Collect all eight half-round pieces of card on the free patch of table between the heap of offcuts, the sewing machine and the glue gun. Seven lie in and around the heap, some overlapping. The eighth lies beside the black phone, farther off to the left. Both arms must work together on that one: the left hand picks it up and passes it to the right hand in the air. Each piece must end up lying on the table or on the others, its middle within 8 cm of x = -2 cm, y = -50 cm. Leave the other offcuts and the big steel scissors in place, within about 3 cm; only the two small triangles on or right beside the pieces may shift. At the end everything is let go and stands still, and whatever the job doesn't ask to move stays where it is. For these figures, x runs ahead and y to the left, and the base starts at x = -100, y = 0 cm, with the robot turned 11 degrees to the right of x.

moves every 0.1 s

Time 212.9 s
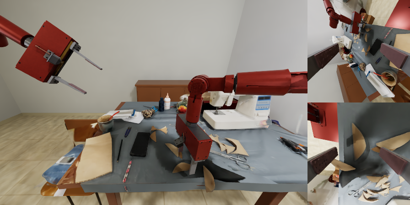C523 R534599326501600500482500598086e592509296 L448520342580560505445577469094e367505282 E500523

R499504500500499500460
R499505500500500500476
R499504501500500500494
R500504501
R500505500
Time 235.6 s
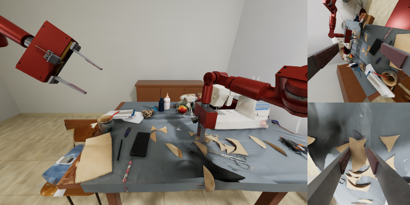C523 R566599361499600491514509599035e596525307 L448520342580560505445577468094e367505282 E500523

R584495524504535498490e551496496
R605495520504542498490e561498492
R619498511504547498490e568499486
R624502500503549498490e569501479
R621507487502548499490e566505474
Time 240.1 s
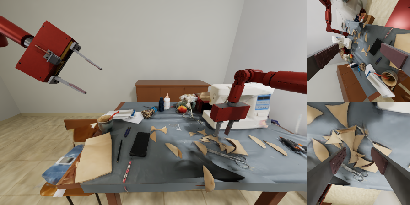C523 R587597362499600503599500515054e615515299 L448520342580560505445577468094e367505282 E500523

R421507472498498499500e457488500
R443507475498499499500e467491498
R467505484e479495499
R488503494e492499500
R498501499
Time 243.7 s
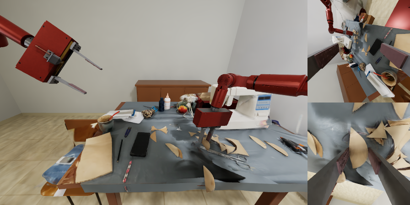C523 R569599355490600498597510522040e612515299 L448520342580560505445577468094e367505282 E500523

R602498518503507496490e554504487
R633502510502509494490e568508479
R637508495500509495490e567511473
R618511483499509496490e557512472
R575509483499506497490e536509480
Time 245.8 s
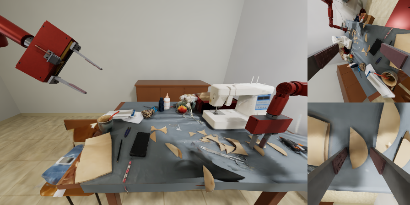C523 R634607352500600500600500507050e644521287 L448520342580560504445577468094e367505282 E500523

hold
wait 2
R500495500
R500490500
R500487500
R500486500
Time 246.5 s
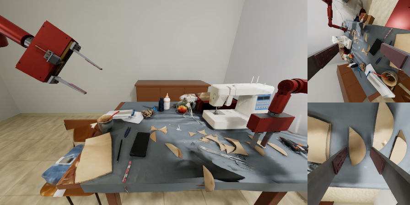C523 R635604352500600500600500507050e643520286 L448520342580560504445577468094e367505282 E500523

R499486500
R500491500
R500497500
hold
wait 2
R496499501e498500501
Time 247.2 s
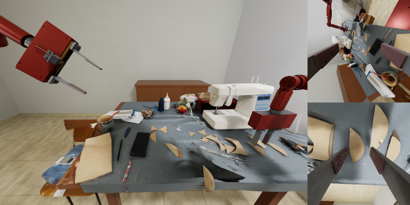C523 R635601352501600500600499507050e642518286 L448520342580560504445577468094e367505282 E500523

R486497502501501501500e495497502
R473495503502502501500e491493502
R460492503502503501500e487490502
R449490501502503502500e483487502
R441489497503504502500e480484501
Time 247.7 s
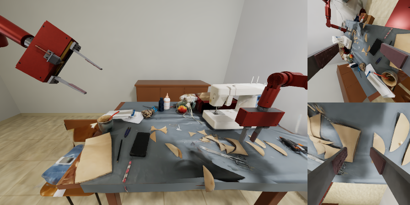C523 R616597353498600504600502501050e636514287 L448520342580560504445577468094e367505282 E500523

R436490492502505502500e477482499
R433491486501506502500e474481499
R433493479501507502500e473481497
R435496472500507502500e472480494
R440499466499508501500e470481493
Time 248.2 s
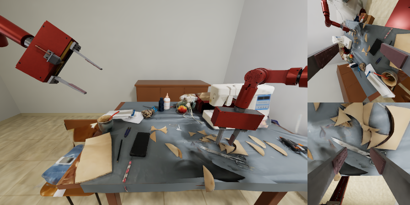C523 R581594343495600505599506487050e623504286 L448520342580560504445577468094e367505282 E500523

R446502462498508500500e470482493
R453505460498508499500e471484492
R462507460498509498500e473486491
R470508462498509498500e475488491
R477508466498508498500e478490492
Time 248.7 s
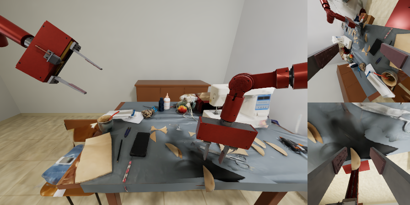C523 R560597324498600502595503470050e609496282 L448520342580560504445577468094e367505282 E500523

R484508471498507498500e482493493
R490506479498505498500e486495495
R494503488499503498500e491497497
R497501496e496499499
hold
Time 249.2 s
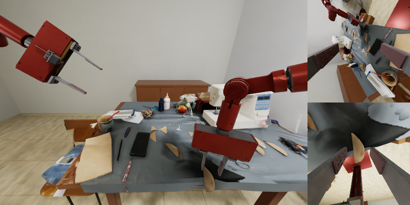C523 R555599316500600500593500464050e604494280 L448520342580560504445577468094e367505282 E500523

hold
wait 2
R499506498500499500500
R499511495500498500500
R499513494500497500500
R498513495e505507509
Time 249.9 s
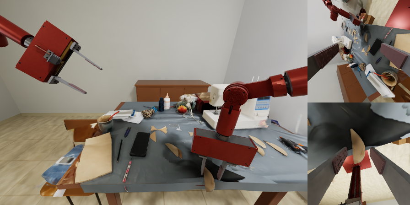C523 R554603314500600500594500466050e603495281 L448520342580560504445577468094e367505282 E500523

R499510496500498500500e506507509
R500509498
R500510500
R500506500
R500504500
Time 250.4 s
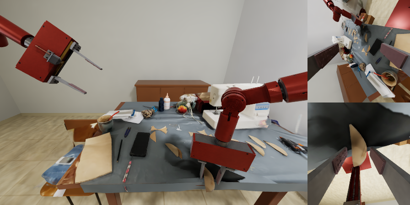C523 R554607313500600500595500468050e604497284 L448520342580560504445577468094e367505282 E500523

R500505500
R500503500500500500473
R500501500500500500473
R499500501500500501486
R500500500500500500490
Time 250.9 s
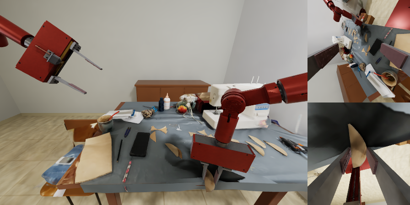C523 R554608313500600500595500467033e604497284 L448520342580560504445577468094e367505282 E500523

R500500500500500500490
R500500500500500500490
R499494500
R500488500
R501486500
R500486500
R500486500
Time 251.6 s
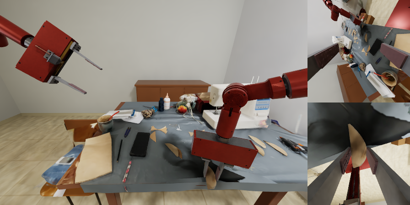C523 R555603313501600500595499468033e605496282 L448520342580560504445577468094e367505282 E500523

R500486500e507500498
R500492500e506502501
R500497500
hold
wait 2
R502500502e502501501
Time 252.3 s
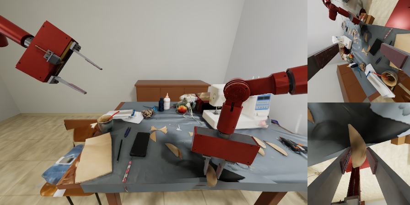C523 R554600313500600500595500468033e607496282 L448520342580560504445577468094e367505282 E500523

R505498508501498501490e507502502
R509495516501496502490e512504502
R514492523502494502490e517506504
R520490528503493502490e522509504
R526490533503492502490e527511504
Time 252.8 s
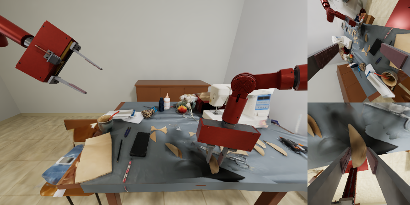C523 R562596324497600504597504478033e615499283 L448520342580560504445577468094e367505282 E500523

R534491536503492502490e530513504
R543492536503492501490e533515502
R551494535503492501490e534517501
R557497533503493500490e535519499
R564500529502494499490e535520498
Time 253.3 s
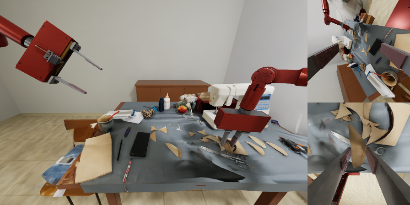C523 R588592342495599509600505494033e632508283 L448520342580560504445577468094e367505282 E500523

R569503523500494498490e534521496
R572507516499495498490e532521494
R572510509498496498490e531521492
R571512502498496498490e529521491
R567514496497497498490e526519490
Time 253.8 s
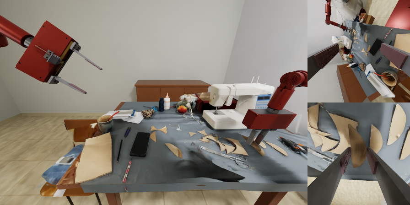C523 R625597347498600506600501504033e648518280 L448520342580560504445577468094e367505282 E500523

R560514492496498499490e522517490
R551513489496498499490e518515491
R542511488497499499490e515512492
R530509490497499499490e510509494
R517505494e505505497
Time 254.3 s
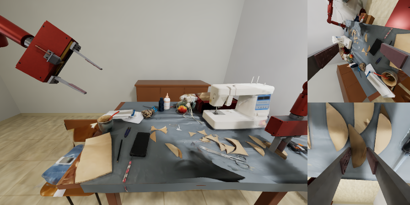C523 R646602342500600500600500507033e655525276 L448520342580560504445577468094e367505282 E500523

R506502497e502502498
hold
hold
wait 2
R500505500
R500509500
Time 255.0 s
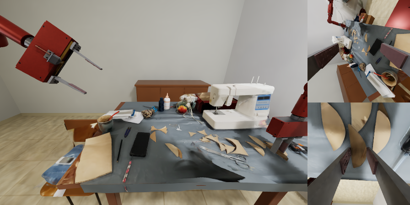C523 R648604342500600500600500507033e656525276 L448520342580560504445577468094e367505282 E500523

R500511500
R500510500
R500507500
R500504500
R500503500
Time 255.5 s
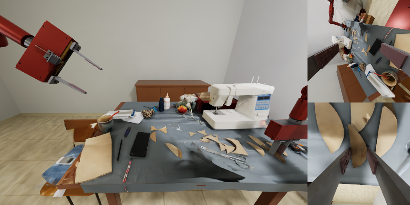C523 R647607342500600500600500507033e657527276 L448520342580560504445577468094e367505282 E500523

R500502500500500500514
R500501500500500500510
hold
hold
hold
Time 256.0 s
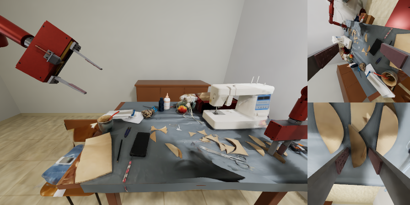C523 R647607342500600500600500507043e657527276 L448520342580560504445577468094e367505282 E500523

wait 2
R500495500
R500490500
R500487500500500500514
R500486500500500500514
R500486500500500500505
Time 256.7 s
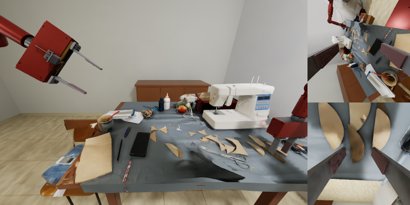C523 R648603341500600499600500506057e656526276 L448520342580560504445577468094e367505282 E500523

R500491500
R500497500
R500499500
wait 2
R496499503e498499503
R485494512501498499500e490497510
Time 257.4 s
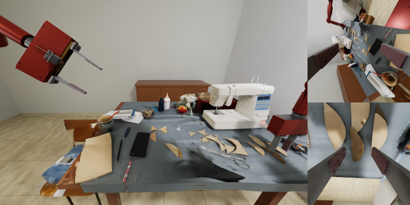C523 R647600342501600500600499507057e654524277 L448520342580560504445577469094e367505282 E500523

R470489522502496498500e479493520
R454485530502494497500e468491529
R437484535502492497500e457491535
R421486535503490497500e447492537
R406490530502489497500e439495536
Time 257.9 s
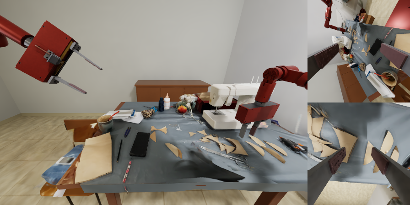C523 R616593360506600505598493520057e634520293 L448520342580560504445577468094e367505282 E500523

R395494521501488499500e432499535
R387500510500488500500e429503529
R386506499499488501500e427507523
R389511487498488501500e428510516
R397513477497489502500e434512509
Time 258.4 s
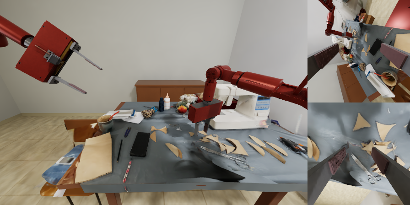C523 R559594362503600505592495540057e599522306 L448520342580560505445577468094e367505282 E500523

R409513471496490502500e441512503
R426512471496492502500e451512499
R446510475497494501500e465509498
R469507484498497501500e480505498
R489503493e494502499
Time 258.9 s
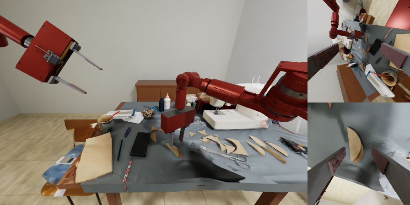C523 R529599351500600500587500550057e578527306 L448520342580560505445577468094e367505282 E500523

R498500499
R500500500
hold
hold
hold
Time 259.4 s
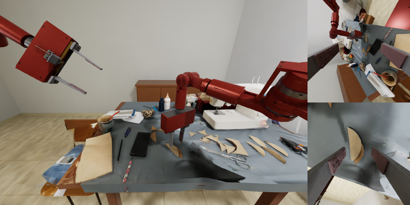C523 R529599350500600500587500550057e579527307 L448520342580560504445577468094e367505282 E500523

hold
R500505498
R499511495500499500500
R499513494
R499513495
R500508497
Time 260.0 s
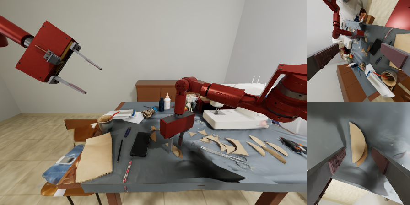C523 R528604348500600499586501551057e581528308 L448520342580560504445577468094e367505282 E500523

R500507499
R500510500
R500508500
R500505500
R500505500
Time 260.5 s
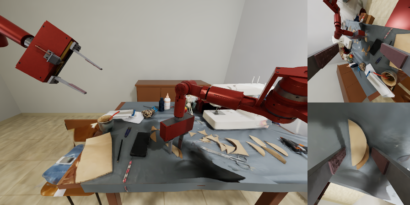C523 R528607348499600499586501551057e582530308 L448520342580560504445577468094e367505282 E500523

R501503500500499500463e502506503
R501501500500499500463e502505503
R500501500500500500478
R500501500500500500489
R500500500500500500489
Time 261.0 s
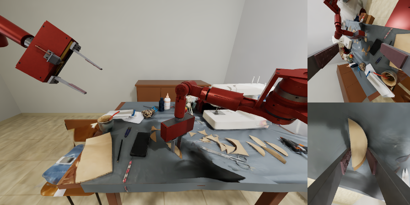C523 R529608349500600500586500551032e582531309 L448520342580560504445577468094e367505282 E500523

R499500500500500500489
R500495500
R500488500
R500486500
R500485500
R500486500
R500486500
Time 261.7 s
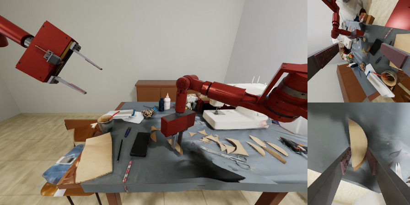C523 R529601349500600500586500551032e581528308 L448520342580560504445577468094e367505282 E500523

R499492500
R499498500
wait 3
R506499503501501499490e503498500
R521496511502502499490e514496501
R542493521502504499490e529494502
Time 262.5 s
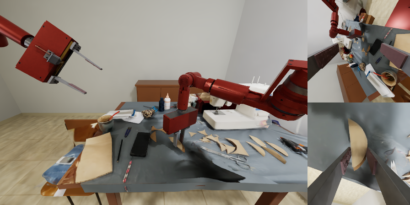C523 R534599351500600501587499549032e586526307 L448520342580560504445577468094e367505282 E500523

R564490529503508499490e543492501
R582489530503510499490e555490498
R597489527503511498490e563491493
R608491519502512498490e569493487
R613495508501512499490e573495480
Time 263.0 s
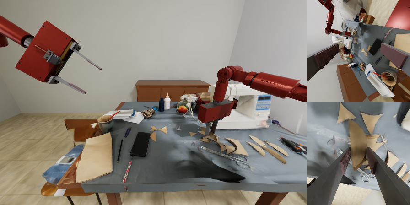C523 R582594362504600505594495532032e615523303 L448520342580560504445577468094e367505282 E500523

R614500497500512500490e573498473
R609505485500512501490e570502467
R600510475499512502490e565506463
R587513469498511502490e555509462
R572515467498509503490e546511464
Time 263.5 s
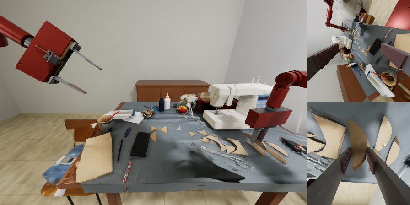C523 R633598351502600502599497513032e647524286 L448520342580560504445577469094e367505282 E500523

R556515468498507503490e536511468
R540513474498506502490e525509475
R522508485499503501490e514506486
R508503494e505502495
R501501499
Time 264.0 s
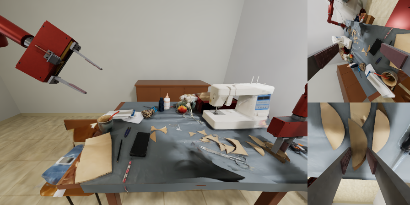C523 R648603341500600500600500507032e657528276 L448520342580560504445577468094e367505282 E500523

hold
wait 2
R500504500
R500508500
R500508500
R500508500
